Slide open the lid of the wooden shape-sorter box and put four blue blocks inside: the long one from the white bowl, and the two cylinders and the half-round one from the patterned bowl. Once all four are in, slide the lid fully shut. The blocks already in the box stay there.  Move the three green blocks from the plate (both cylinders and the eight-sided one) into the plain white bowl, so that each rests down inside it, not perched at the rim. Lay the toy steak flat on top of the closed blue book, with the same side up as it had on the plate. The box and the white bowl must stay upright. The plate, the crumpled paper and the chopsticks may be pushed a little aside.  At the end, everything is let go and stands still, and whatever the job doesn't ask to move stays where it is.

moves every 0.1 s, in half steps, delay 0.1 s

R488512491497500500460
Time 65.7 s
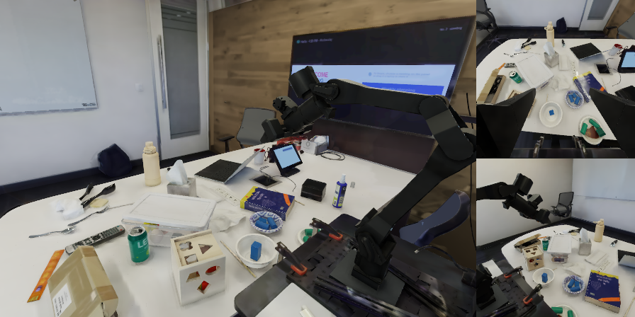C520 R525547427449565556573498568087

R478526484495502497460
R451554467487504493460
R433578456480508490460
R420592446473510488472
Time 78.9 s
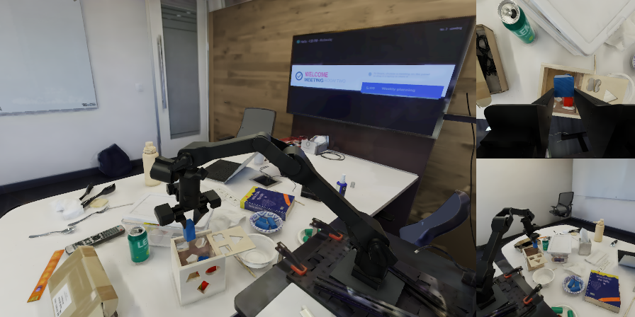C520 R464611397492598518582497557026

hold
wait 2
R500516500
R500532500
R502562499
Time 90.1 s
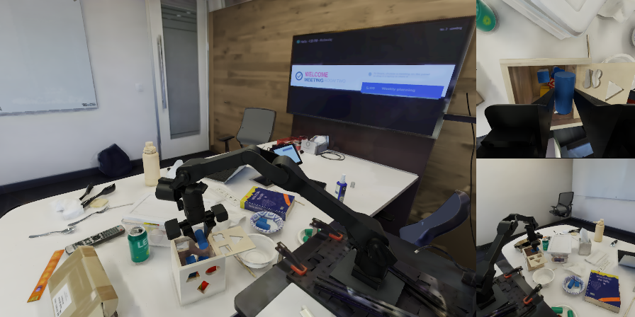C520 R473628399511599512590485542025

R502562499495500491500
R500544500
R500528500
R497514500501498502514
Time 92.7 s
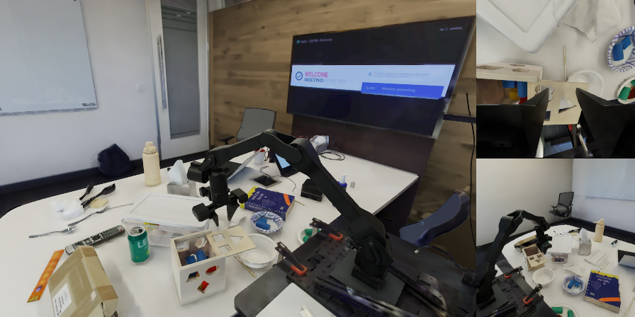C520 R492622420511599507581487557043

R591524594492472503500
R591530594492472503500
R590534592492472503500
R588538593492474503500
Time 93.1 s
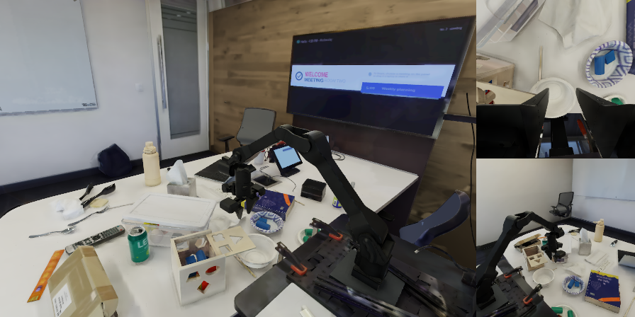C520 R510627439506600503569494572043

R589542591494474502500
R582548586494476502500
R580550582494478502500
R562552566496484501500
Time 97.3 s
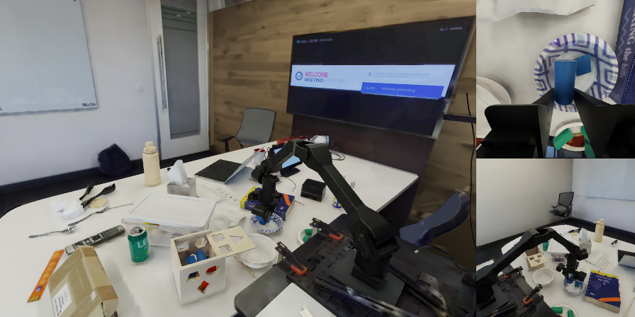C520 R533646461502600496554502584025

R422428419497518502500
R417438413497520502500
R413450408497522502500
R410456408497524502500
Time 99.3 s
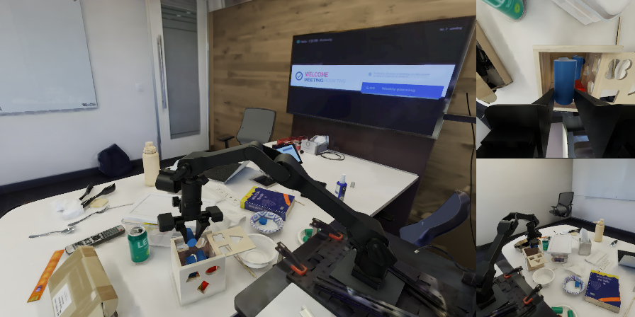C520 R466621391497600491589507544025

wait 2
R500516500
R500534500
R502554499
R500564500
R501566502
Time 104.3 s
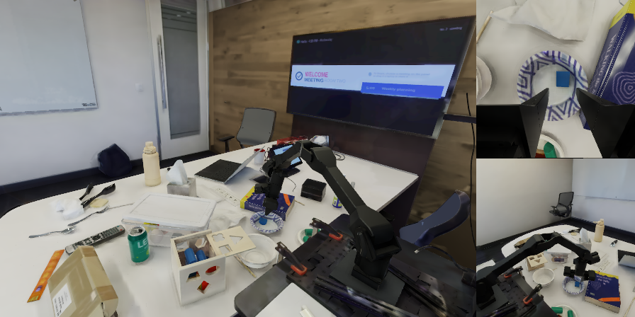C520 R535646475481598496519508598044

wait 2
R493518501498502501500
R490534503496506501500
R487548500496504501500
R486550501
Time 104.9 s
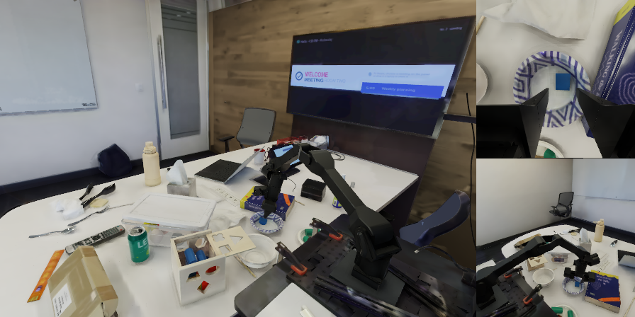C520 R534651475480598495521509597044

R488544501
R493532501
R494516499500502500495
R498504501500502500495
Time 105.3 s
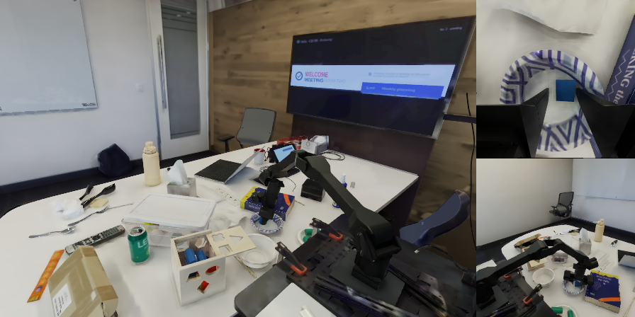C520 R532659474480598494522510597042

R500500500500500500490
R498500501500500500490
R500500500500500500495
R500500500500500500490
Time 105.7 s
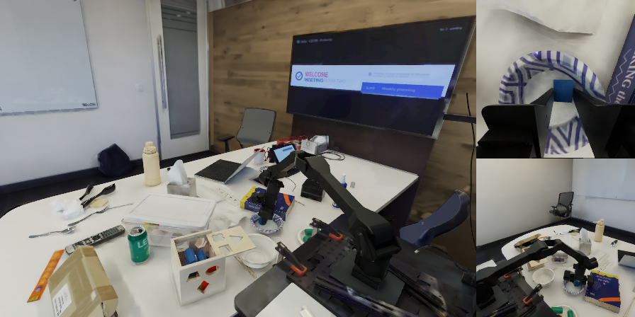C520 R532659474480598495522510597029

R500500500500500500495
R498500501500500500490
R500500500500500500490
R500500500500500500495
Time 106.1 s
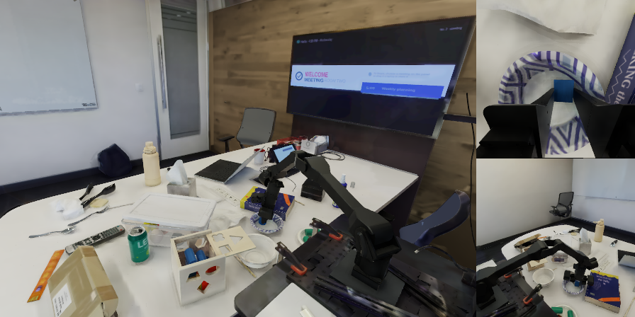C520 R532659474480598495522510597026

R500502497500500500490
R500500500500500500495
R501500502500500500495
R500500500500500500495
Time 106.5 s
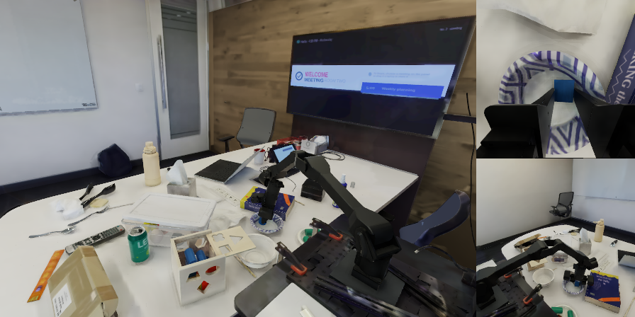C520 R532659474480598495522510597026

R500500500500500500505
hold
hold
R503484500
R507468499
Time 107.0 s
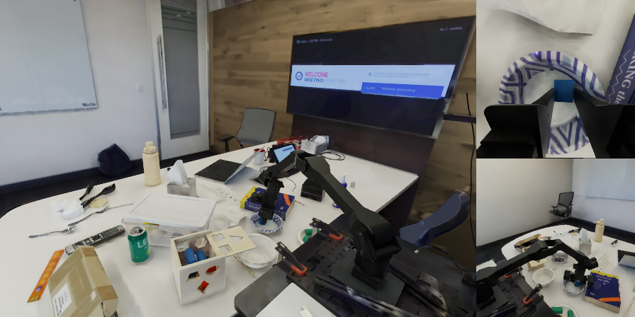C520 R532659474480598494522510597026

R507442492500502500500
R502426483499506498500
R475424449496514495500
R450426423495520494500
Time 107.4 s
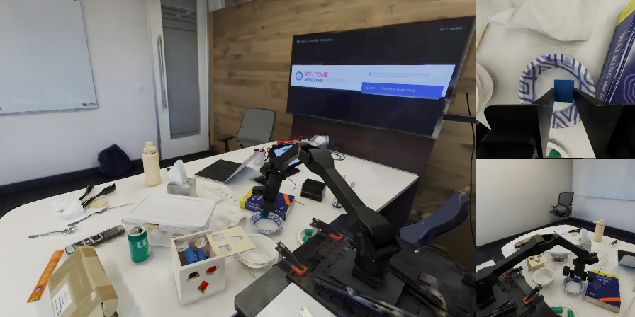C520 R532647472481598495525510596026

R436438402492524493500
R431444399492526493500
R430450397494530492500
R427456397493530491500
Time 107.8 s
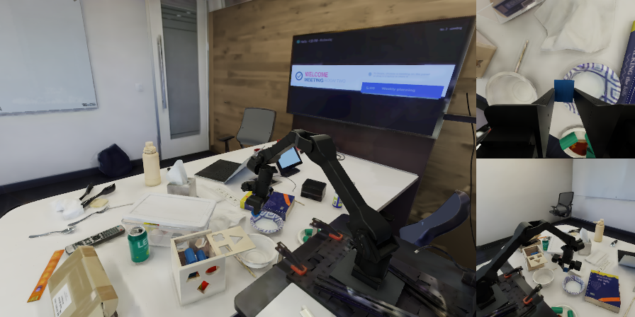C520 R518633451487599493544512589026

R427460397491532492500
R427462397491532492500
R427464394490534490500
R426466395493534491500
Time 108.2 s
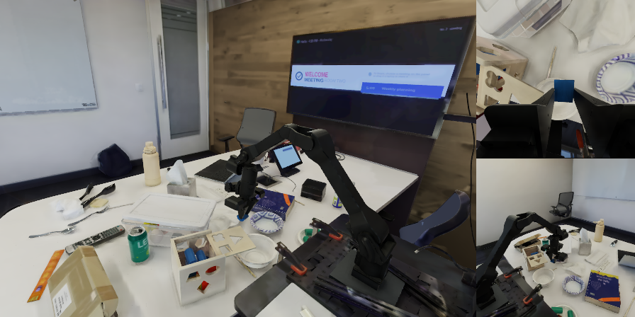C520 R505626433492599491561512578026

R423468395493534491500
R423470395491532492500
R422474394491530492500
R423478392491530492500
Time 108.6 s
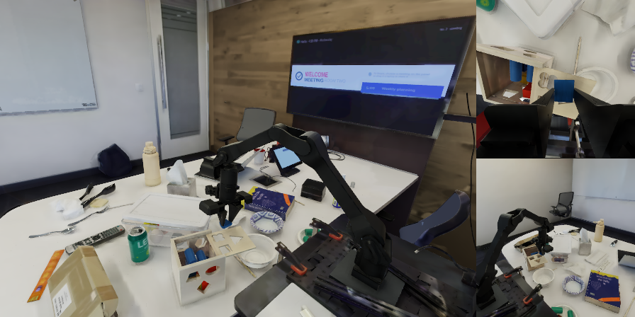C520 R490620412498599488578510562026

R424484397494526492500
R427488400495524494500
R440498417496518495500
R453504433496514498500
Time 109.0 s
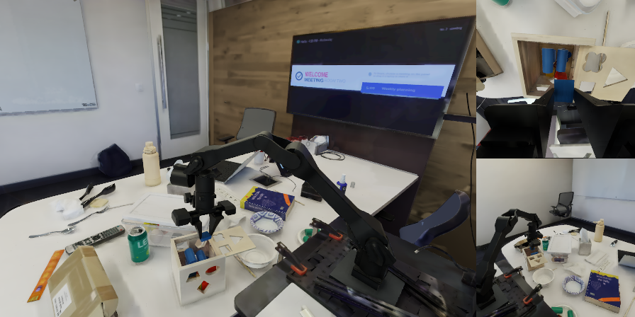C520 R475618391501599485588506548026

R470512458496508498500
R484516477498506497500
R494508492
hold
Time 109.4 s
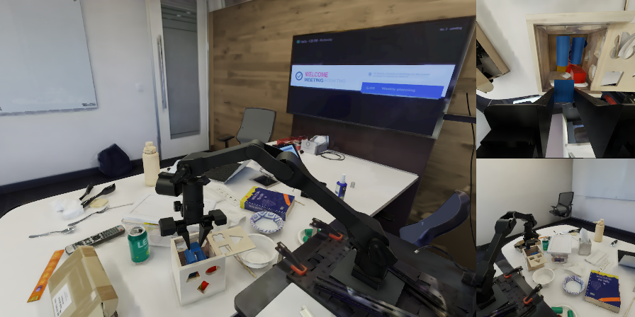C520 R470620384502599483590505543026

hold
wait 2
R501516502500500497500
R503534500502500493500
R503552500501500492500
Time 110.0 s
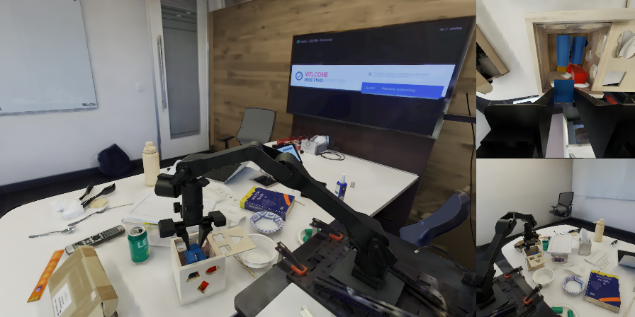C520 R470623384504599483590503542026

R502562499502498493500
R500566500
R500564500
R499548498
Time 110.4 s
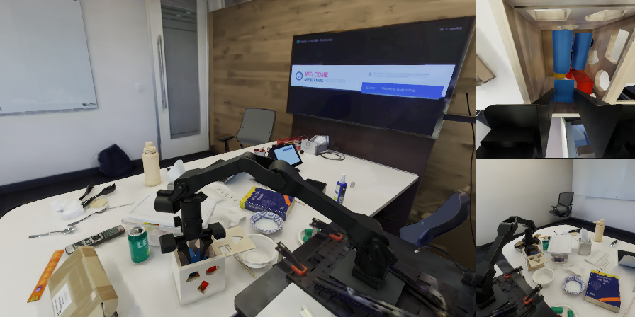C520 R471634383507599485590500543026

R500532500
R500514500498500501514
R500506500498500501514
R500500500500500500509
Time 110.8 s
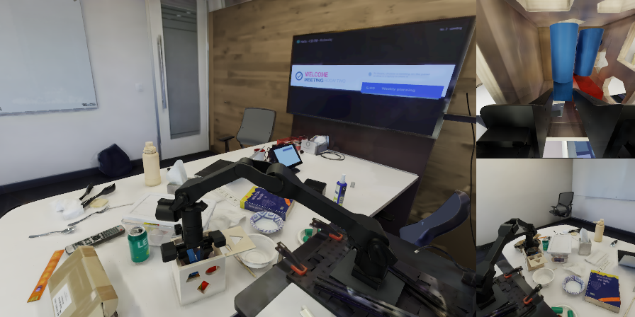C520 R471640383507599484590500543036

hold
hold
hold
hold
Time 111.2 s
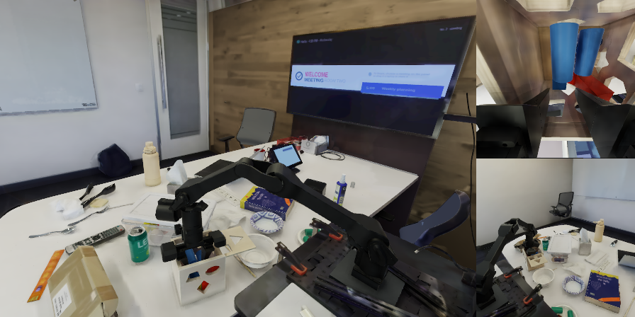C520 R471640383507598484590500543040

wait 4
R500482500
R500464500
R497438500
R500426500
R524430517503500498495
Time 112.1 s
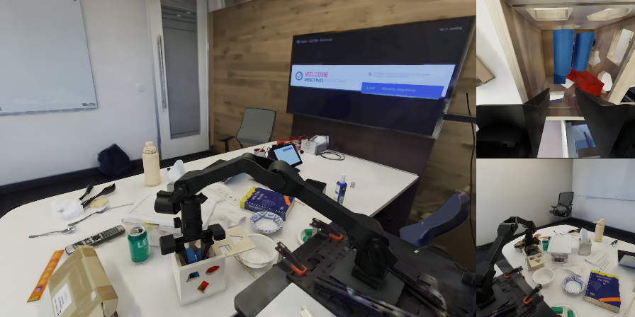C520 R470632383507599484590501543040

R550436535506500498495
R584458559511500494490
R607474571512500493490
R617492578515498493490
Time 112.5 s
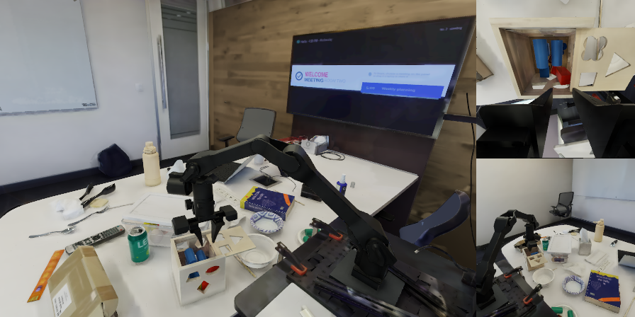C520 R482620391510599489590496543025

R618500580517498492490
R613516577515498493490
R608526573513500495495
R580542554511500494495
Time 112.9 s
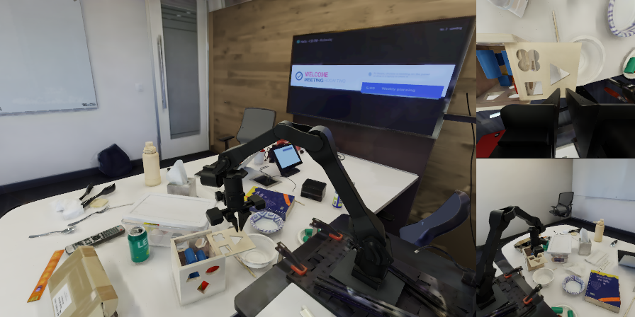C520 R505620407514599498589488543007

R552552538508500497495
R522546516
R508534504
R500516500
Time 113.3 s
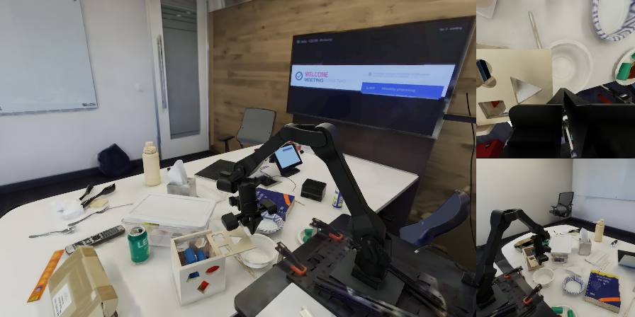C520 R515630413515599503589485543000

R500506500
hold
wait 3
R489500496
R481500492
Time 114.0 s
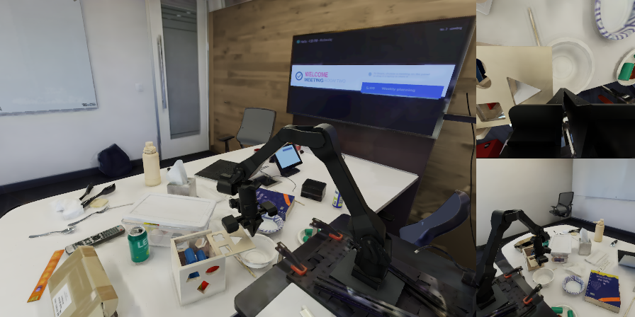C520 R515630413516599503589485543000

R470498485
R464498483
R447500475
R431498467
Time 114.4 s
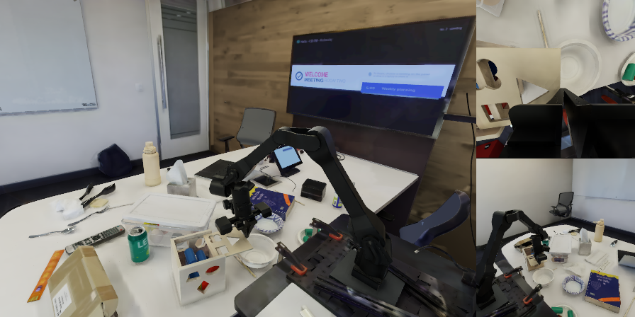C520 R509630410516599503589484543000

R422498465
R423498466
R434498471
R445498475
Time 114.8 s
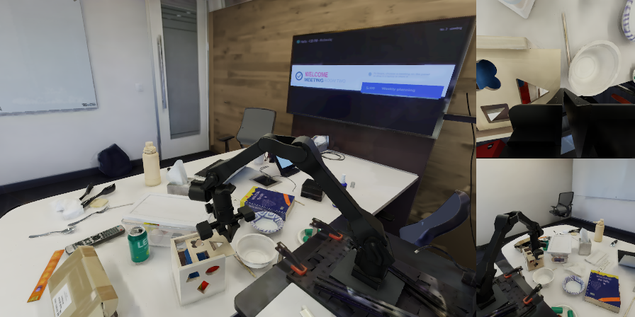C520 R494630404517599504589483543000

R462500481
R475500487
R488500494
hold
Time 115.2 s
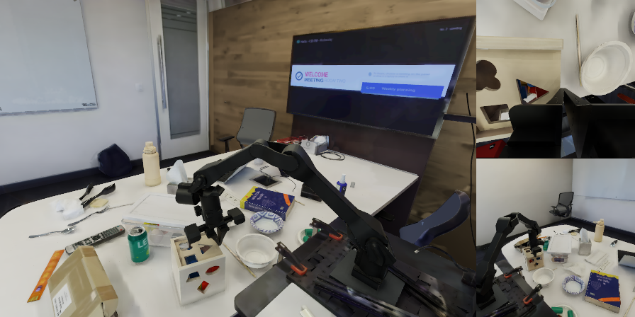C520 R487630401517598504589483543000

hold
hold
R512490506
R525480513500498500500
R563474535496492498500
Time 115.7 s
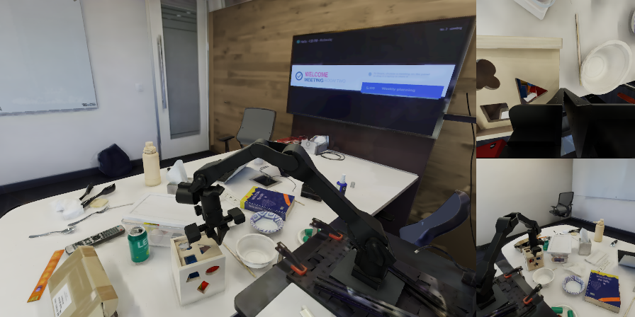C520 R488629401517599503589484543000

R590476554493488498500
R613484567490484497500
R617488568490480497500
R618492570489478499500
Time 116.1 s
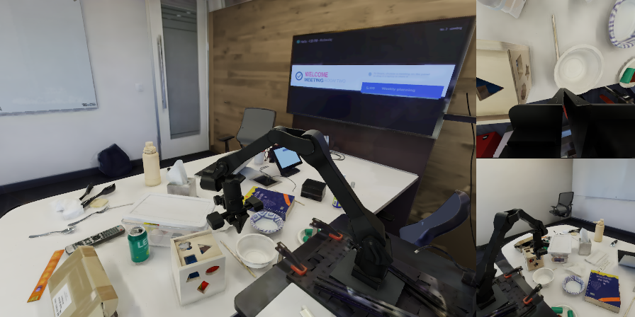C520 R506625412517598499585486551000

R618496570489478499500
R618500570488478497500
R618502570488478497500
R618504570488476497500
